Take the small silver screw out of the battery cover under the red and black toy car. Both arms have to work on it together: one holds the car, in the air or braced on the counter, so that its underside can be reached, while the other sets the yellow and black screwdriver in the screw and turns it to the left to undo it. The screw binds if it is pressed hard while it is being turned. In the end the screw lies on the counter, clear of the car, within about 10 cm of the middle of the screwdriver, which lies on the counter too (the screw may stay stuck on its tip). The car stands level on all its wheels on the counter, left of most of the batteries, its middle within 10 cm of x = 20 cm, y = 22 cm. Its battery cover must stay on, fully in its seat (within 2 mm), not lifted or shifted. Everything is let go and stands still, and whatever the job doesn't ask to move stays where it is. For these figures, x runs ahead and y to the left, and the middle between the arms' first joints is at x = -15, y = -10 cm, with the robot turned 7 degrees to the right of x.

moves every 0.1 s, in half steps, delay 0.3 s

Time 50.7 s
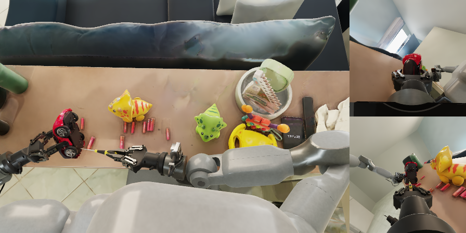C574 R445699277403517519525557579015e606658269 L411698292586499550539437432088e353614222

L498506500
L498506500
L498506500
R498498502500498498490 L498506500
R494498504 L498506500
R490494505 L498506500
R490498503 L498506500
R492500505 L498506500
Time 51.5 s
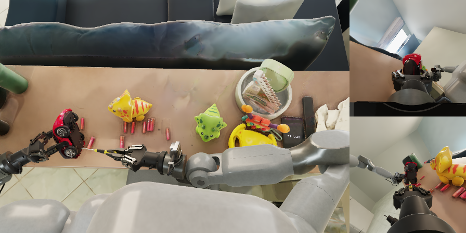C574 R444699278403517518525556579015e605658269 L411698292586499550539437432088e353614222

R494502502 L498506500
R496504502 L498506500
L498506500
L498506500
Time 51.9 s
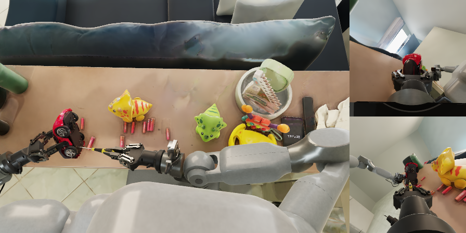C574 R443698279403517518524556579015e604658270 L411698292586499550539437432088e353614222

L498506500
L498506500
L498506500
L498506500
L498506500
R500500498 L498506500
R498498498 L498506500
L498506500
L498506500
L498506500
L498506500
L498506500
L498506500
L498506500
L498506500
R498500500 L498506500
L498506500
L498506500
L498506500
L498506500
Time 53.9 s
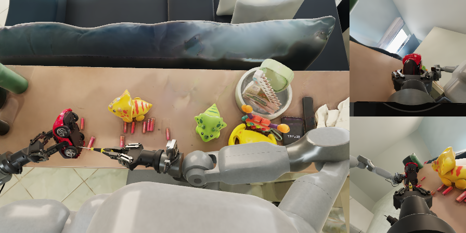C574 R442698279403517518525556579015e603658271 L411698292586499550539437432088e353614222

L498506500
L498506500
L498506500
L498506500
L498506500
R498500502 L498506500
R498500504 L498506500
L500506500
L500506500
L500506498
L500506498
L500506500
L500506500
L500506498
L500506498
L500506500
R500498498 L500506500
R500500498518498497490 L500506498
R500500498534496494490 L500506498
R500500498538494494490 L500506498
R500500498538494494490 L500506498
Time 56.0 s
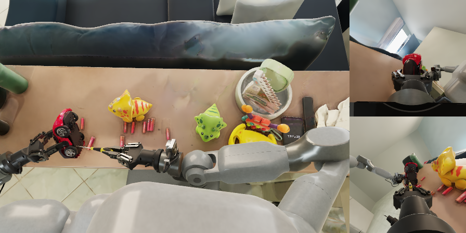C574 R442698279403517518525554580015e603658271 L411698292586499551539437432088e353614222

R500500498540494493490 L500506498
R500502496540494493490 L500506498
R500504496522496495490 L500506498
R502506498 L500506498
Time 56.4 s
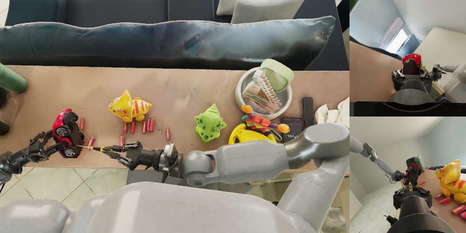C574 R441698279403516519523529593015e602656273 L411698292586499551539437432088e353614222

R502504500 L500506498
R502504500 L500506498
R502506500 L500506498
R502506498 L500506498
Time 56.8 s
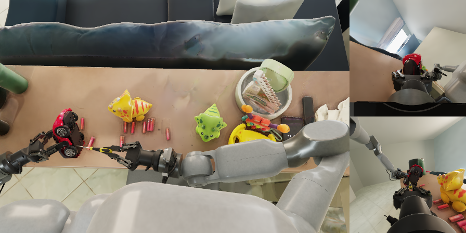C574 R441698279403516519522516596015e601655275 L411698292586499551539437432088e353614222

R502504498 L500506498
R502504498 L500506498
L500506498
L500506498
L500506498
L500506498
R504500500 L500506498
R508500499 L500506498
R506500500 L500506498
R500498500 L500506498
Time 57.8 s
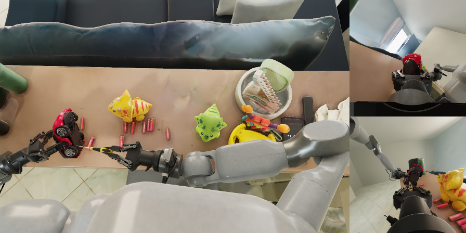C574 R441698279403517519522516596015e601655275 L411698292586499551539437432088e353614222

R498496500 L500506498
R498496500 L500506498
R498496502 L500506498
R498494502 L500506498
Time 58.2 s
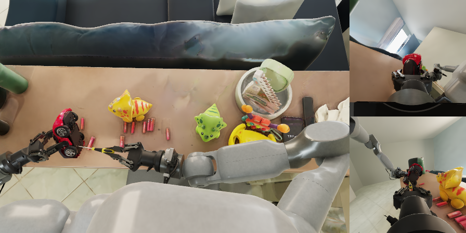C574 R442699279403517519522516596015e602655274 L411698292586499551539437432088e353614222

R498494502 L500506498
R498496500 L500506498
R498496500 L500506498
L500506498
L500506498
L500506498
L500506498
R498500502 L500506498
L500506498
R498500502 L500506498
R498500500 L500506498
R498500500 L500506498
R498502500 L500506498
L500506498
L500506498
L500506498
L500506498
L500506498
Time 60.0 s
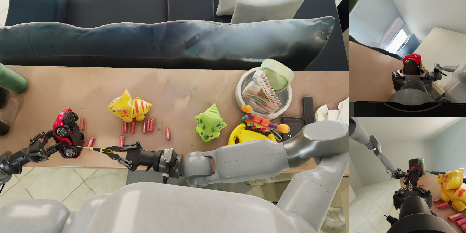C574 R441698279403516519522516596015e601655275 L411698292586499551539437432088e353614222

L500506498
R504500500 L500506498
R508500499 L500506498
R506502500 L500506498
R502502498 L500506498
L500506498
L500506498
L500506498
L500506498
L500506498
L500506498
L500506498
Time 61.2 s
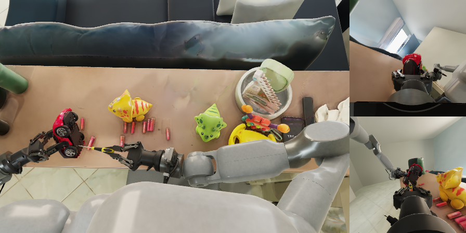C574 R442699279403517519522516596015e602655274 L411698292586499551539437432088e353614222

L500506498
R498500500 L500506498
L500506498
R496500500 L500506498
R496500500 L500506498
L500506498
L500506498
L500506498
L500506498
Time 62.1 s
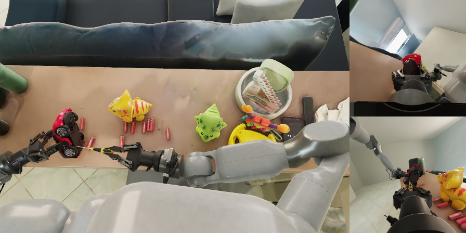C574 R442699279403517519522516596015e601655275 L411698292586499551539437432088e353614222

L500506498
L500506498
L500506498
L500506498
R498500500516498499490 L500506498
R498500500534496496490 L500506498
R500502496538496494490 L500506498
R500502496538496492490 L500506498
R500502496540494491490 L500506498
R500500494540494493490 L500506498
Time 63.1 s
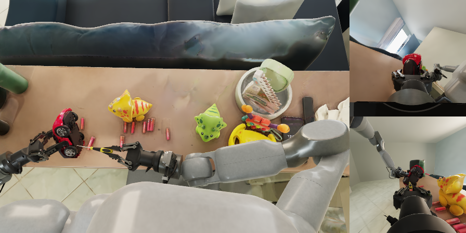C574 R441698279403515520521500598015e600655275 L410698292586499551539437432088e353614222

R502502496522496497490 L500506498
R502502496 L500506498
L500506498
L500506498
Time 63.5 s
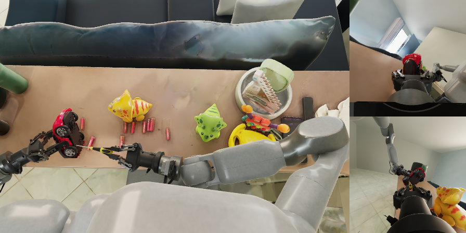C574 R441698279403514522518474595015e599654277 L410698292586499551539437432088e353614222

L500506498
L500506498
L500506498
L500506498
L500506498
L500506498
L500506498
L500506498
L500506498
R504500502 L500506498
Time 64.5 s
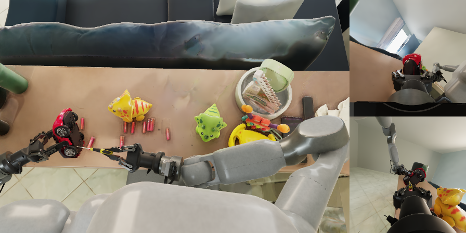C574 R441699278403514521517473595015e599654277 L410698292586499551539437432088e353614222

R508500501 L500506498
R504502500 L500506498
R500502498 L500506498
L500506498
L500506498
L500506498
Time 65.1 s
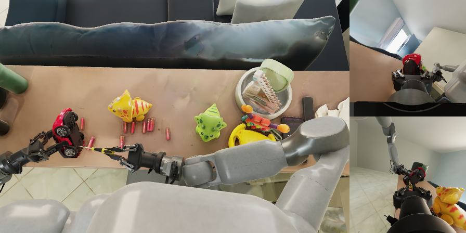C574 R442699279403515521517473595015e600653277 L410698292586499551539437432088e353614222

L500506498
L500506498
L500506498
L500506498
L500506498
R498500502 L500506498
R496500502 L500506498
R496500502 L500506498
R496498502 L500506498
L500506498
L500506498
L500506498
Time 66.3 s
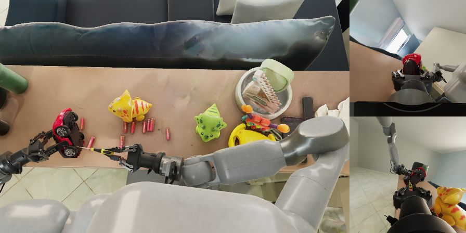C574 R442699278403514521517473595015e599654277 L410698292586499551539437432088e353614222

L500506498
L500506498
L500506498
L500506498
L500506498
R498498500516500497490 L500506498
R498498498534498494490 L500506498
R499500492538494492490 L500506498
R499502492538494492490 L500506498
R500502494540494491490 L500506498
R500502494540494491490 L500506498
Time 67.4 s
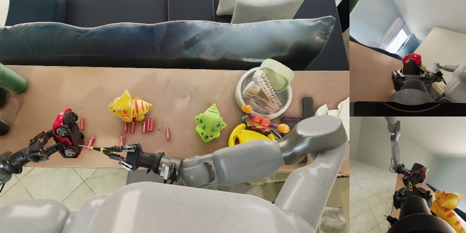C574 R441699279404514523516458590015e598654278 L410698292586499551539437432088e353614222

R502504496522496495490 L500506498
R502504496506498498490 L500506498
R502504498 L500506498
R502504498 L500506498
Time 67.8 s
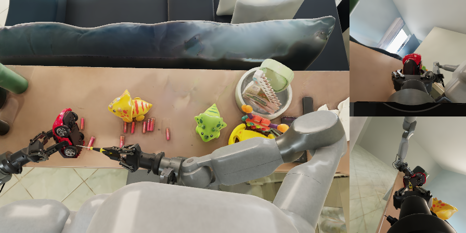C574 R441698279404512523510436576015e596652280 L410698292586499551539437432088e353614222

R502504498 L500506498
R502504498 L500506498
R502504498 L500506498
R502504498 L500506498
L500506498
L500506498
L500506498
L500506498
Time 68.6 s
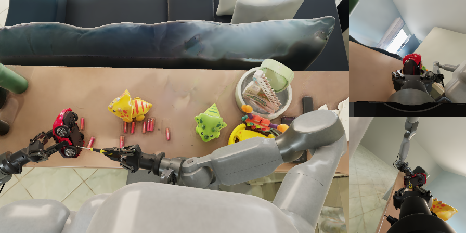C574 R441699278404513523509435575015e596652281 L410698292586499551539437432088e353614222

R502498500 L500506498
R506498500 L500506498
R506498500 L500506498
R502500502 L500506498
R498498504 L500506498
L500506498
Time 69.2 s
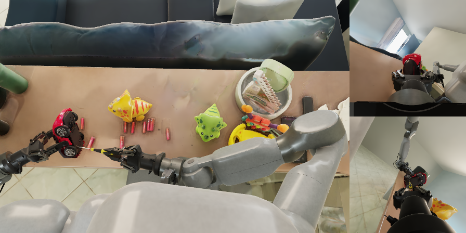C574 R442699278404513523509434575015e596652281 L410698292586499551539437432088e353614222

L500506498
L500506498
L500506498
L500506498
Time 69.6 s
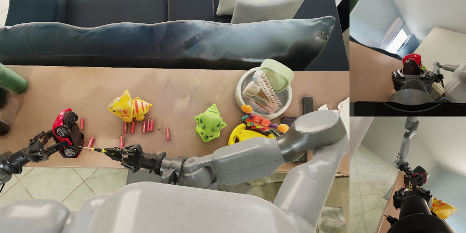C574 R442700279404513523509434575015e596651280 L410698292586499551539437432088e353614222

L500506498
L500506498
L500506498
R498502498 L500506498
L500506498
R498502498 L500506498
R498502500 L500506498
L500506498
L500506498
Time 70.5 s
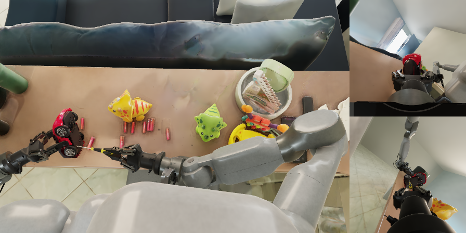C574 R442699279403513523509434575015e596651281 L410698292586499551539437432088e353614222

L500506498
L500506498
L500506498
L500506498
L500506498
L500506498
R498500498 L500506498
R498498498 L500506498
R498498498516498497490 L500506498
R498498498532496494490 L502506498
R500498498540494493490 L502506498
R500498498540494493490 L502506498
R500498498540496493490 L502506498
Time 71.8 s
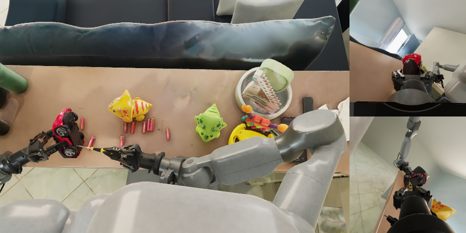C574 R441699279404513524508429570015e595652281 L410698292586499551539437432088e353614222

R498498498540496493490 L502506498
R500500498524496496490 L502506498
R500500498508498497490 L502506498
L502506498
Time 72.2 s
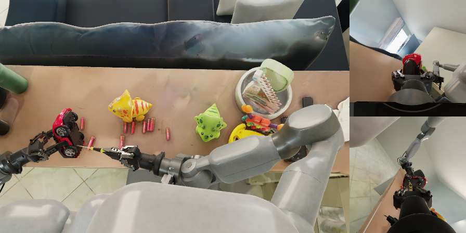C574 R441699279404510525502412547015e593650284 L410698292586499551539437432088e353614222

L502506498
L502506498
L502506498
L502506498
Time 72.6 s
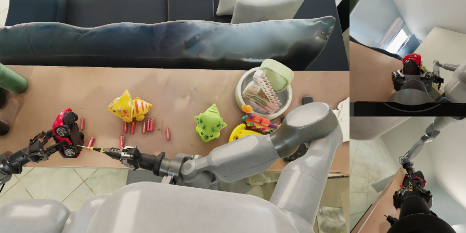C574 R441699279404510525501409541015e591649285 L410698292586499551539437433088e353614222

L502506498
L502506498
R500500498 L502506498
R498500496 L502506498
R498500496516498497490 L502506498
R500500498532496494490 L502506498
R498500498538494494490 L502506498
R498500500540496493490 L502506498
R500500500540496493490 L502506498
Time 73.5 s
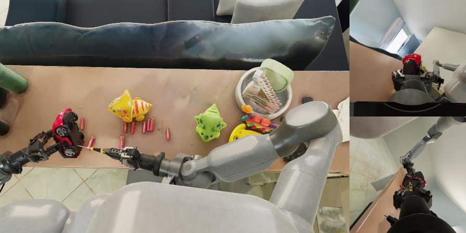C574 R441699278404510525499406534015e590648286 L410698292586499551539437433088e353614222

R500498500540496493490 L502506498
R498498502524496496490 L502506498
R498500502508498499490e502502498 L500506498
Re508508494 L500506498
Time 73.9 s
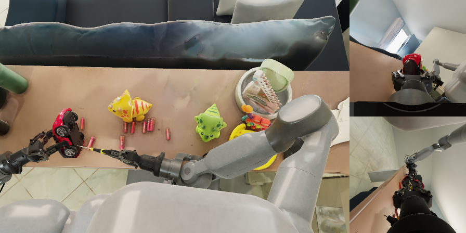C574 R441699278403508524493400506015e587645289 L410698292586499551539437433088e353614222

L502506498
L502506498
L502506498
L502506498
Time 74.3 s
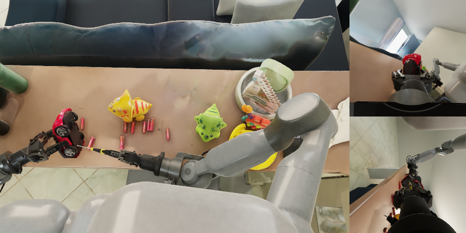C574 R441699278403508524492400499015e586644290 L410698292586499551539437433088e353614222

L502506498
R504498502 L502506498
R508496501 L502506498
R510496501 L502506498
R512496499e525508484 L500506498
R512498499e527510480 L500506498
R510498503 L502506498
R504498504 L502506498
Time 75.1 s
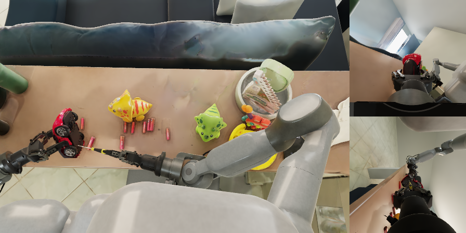C574 R442699278403508523492400499015e587644289 L410698292586499551539437433088e353614222

L500506498
L500506498
L502506498
L502506498
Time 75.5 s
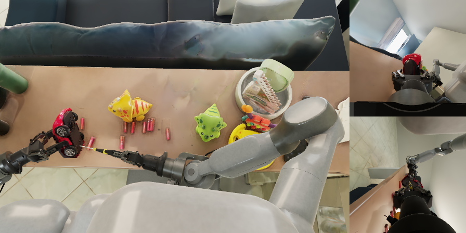C574 R444699278403508524492400499015e590646287 L410698292586499551539437433088e353614222

L500506498
L500506498
L502506498
R500500500458504509490 L502506498
R500500500419508517490 L500506498
R502496504403512522490 L500506498
R504496506403512522490 L502506498
R504498506403512522490 L502506498
R502498506405512522490 L500506498
R502498504405510520490 L500506498
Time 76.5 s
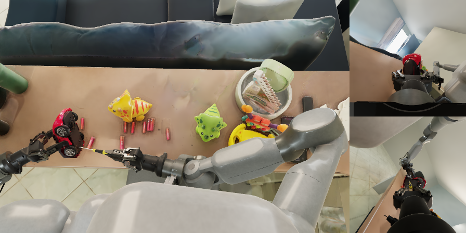C574 R443699277403510523504415553015e596651281 L410698292586499551539437433088e353614222

R502498502403510520490 L502506498
R502496504405510522490 L502506498
R500498502405510522490 L500506498
R500500504405510520490 L500506498
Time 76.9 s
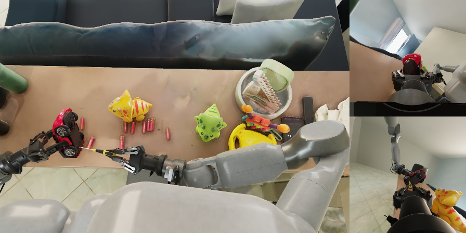C574 R443699278403512523519472594015e601656274 L410698292586499551539437433088e353614222

R502500504405510520490 L502506498
R504498504444502506490 L502506498
R508500505483494491490 L500506498
R506494506499494492490 L500506498
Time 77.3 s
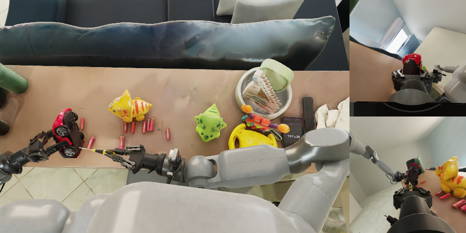C574 R443699277403512520523551583015e604658270 L410698292586499551539437433088e353614222

R502494506 L502506498
L502506498
L500506498
L500506498
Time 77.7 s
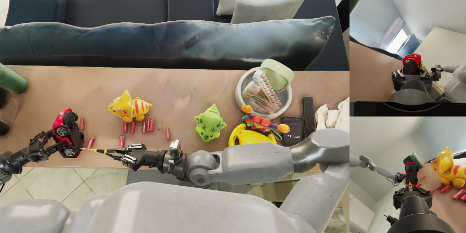C574 R444699278403517516523556579015e605656270 L410698292586499551539437433088e353614222

L502506498
L502506498
L500506498
R496500502 L500506498
R492498505500502500490 L502506498
R490496507500504500490 L502506498
R490496505 L500506498
R494496500 L500506498
R494498500 L502506498
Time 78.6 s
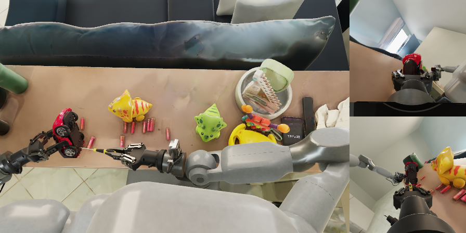C574 R444699279403518518525556579015e605656271 L410698292586499551539437433088e353614222

R494500502 L502506498
R494500502 L500506498
L500506498
L502506498
